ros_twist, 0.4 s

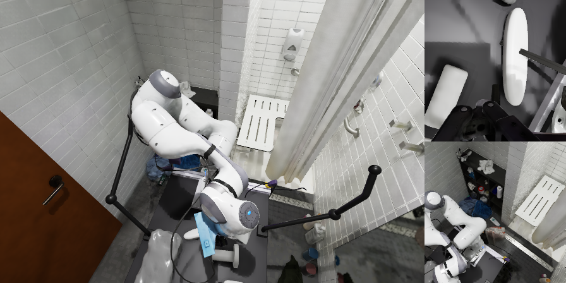R -281 -27 594, 10 34 -93, 84 47 26, 66. Camera -521 -84 1424, 64 15 -75, 22 -97 0

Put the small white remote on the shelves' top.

twist: {linear: {x: 0.011, y: 0.044, z: -0.123}, angular: {x: 0.04, y: 0.01, z: -0.01}}
gripper: {position: 0.066}
